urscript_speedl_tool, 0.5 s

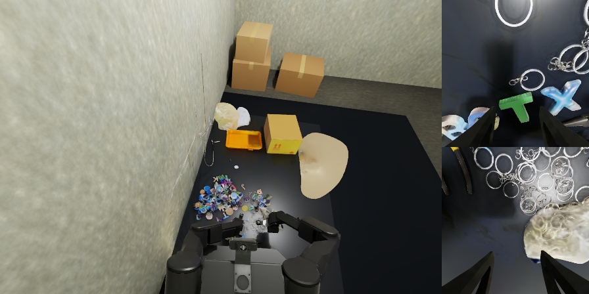R 344 1365 381, 8 100 -1, 6 1 100, 53. L 109 1440 367, -3 100 -8, 92 0 -39, 48. Camera 1472, 0 79 62, 100 0 0

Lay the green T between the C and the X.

speedl(in_tool([0.000, 0.000, 0.000, 0.00, 0.00, 0.00]), a=5) # right
rq_move(119) # right
speedl(in_tool([0.009, -0.106, -0.069, -0.01, -0.03, -0.01]), a=5) # left
rq_move(135) # left
